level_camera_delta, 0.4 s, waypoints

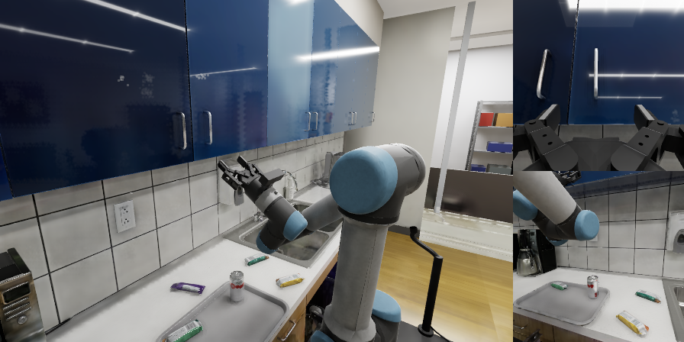R -82 153 796, -67 -57 47, 57 0 82, 85. Camera 727, 0 23 97, 100 0 0

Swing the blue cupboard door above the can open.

R462443524516500523460
